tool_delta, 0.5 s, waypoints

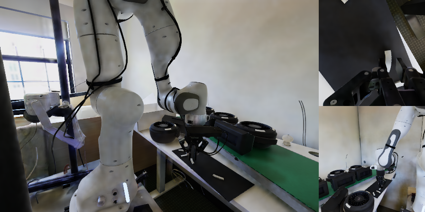R 159 353 548, -1 100 0, -100 -1 -2, 22. Camera 381, 0 20 98, 100 -1 0

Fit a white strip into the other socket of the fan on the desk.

R500498511500500500500
